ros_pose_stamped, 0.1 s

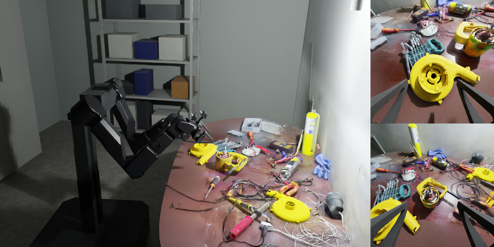R 710 -133 191, 86 17 -49, 19 -98 -1, 99. L 632 73 102, 79 4 -62, -1 -100 -7, 99. Base. Camera 733 -1748 852, -9 94 -34, 100 9 0
right_pose: {position: {x: 0.7102, y: -0.1326, z: 0.1908}, orientation: {x: -0.859, y: -0.077, z: -0.503, w: 0.053}}
right_gripper: {position: 0.0991}
left_pose: {position: {x: 0.6322, y: 0.0727, z: 0.1016}, orientation: {x: -0.899, y: 0.022, z: -0.436, w: 0.030}}
left_gripper: {position: 0.0990}
base: {forward: 0.0000, left: 0.0000, turn_left: 0.000}

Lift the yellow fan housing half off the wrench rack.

right_pose: {position: {x: 0.7135, y: -0.1312, z: 0.1915}, orientation: {x: -0.860, y: -0.082, z: -0.501, w: 0.054}}
left_pose: {position: {x: 0.6355, y: 0.0608, z: 0.1030}, orientation: {x: -0.900, y: 0.016, z: -0.435, w: 0.027}}
left_gripper: {position: 0.0996}
base: {forward: -0.0002, left: 0.0002, turn_left: 0.000}
